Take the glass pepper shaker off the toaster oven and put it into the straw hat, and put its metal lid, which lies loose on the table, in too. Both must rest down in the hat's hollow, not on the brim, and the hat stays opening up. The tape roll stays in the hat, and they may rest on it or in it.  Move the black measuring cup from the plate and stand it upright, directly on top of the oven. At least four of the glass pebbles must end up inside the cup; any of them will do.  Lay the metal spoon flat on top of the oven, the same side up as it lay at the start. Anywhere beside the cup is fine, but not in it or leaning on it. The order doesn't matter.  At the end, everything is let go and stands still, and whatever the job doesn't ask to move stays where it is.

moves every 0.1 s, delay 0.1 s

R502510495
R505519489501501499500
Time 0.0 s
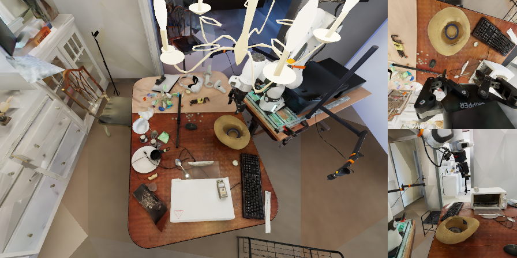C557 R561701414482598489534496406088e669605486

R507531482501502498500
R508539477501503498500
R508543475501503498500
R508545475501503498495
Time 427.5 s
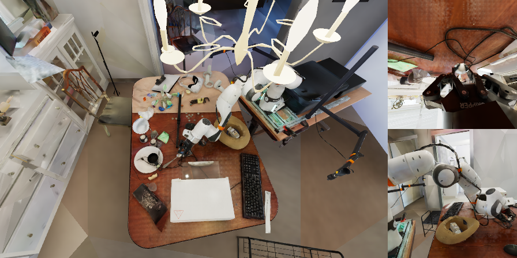C557 R474789375445576465552499415043e588685451

R500498501
hold
hold
hold
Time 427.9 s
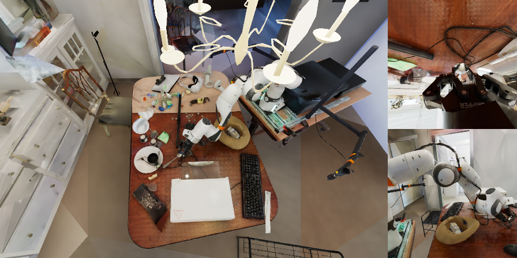C557 R474788375445576465553499415043e588685451

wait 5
R497501497
R495502495499501501490
R492502493
R490503491
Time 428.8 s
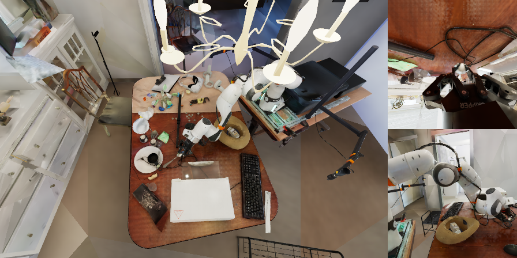C557 R474788375445576465552499415043e588685450

R487504490499500502490
R486505489498500502490
R485507488497500503490
R485508488497500503490
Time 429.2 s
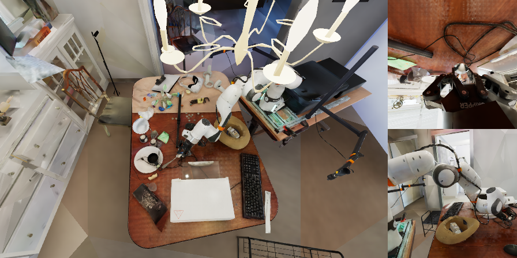C557 R473787374445576466552499414043e588686450

R484508489497500503490
R484508490498500503490
R484506491498500503490
R484505492498500503490
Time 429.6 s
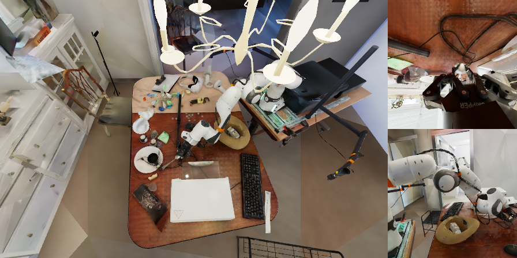C557 R471788371444575465552499414043e589691449

R485505493497500503490
R485505493497500503490
R485505495497500503490
R484505496498500503490
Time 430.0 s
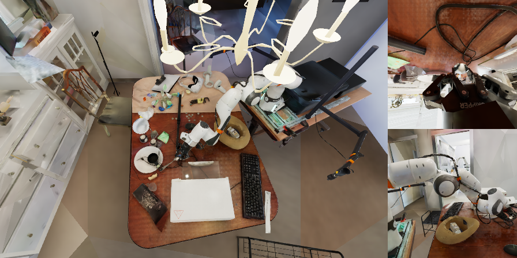C557 R469789368443574464552499415043e590698449

R484505498498500503490
R483505499497501503490
R485504502497501503490
R487504505498501503490
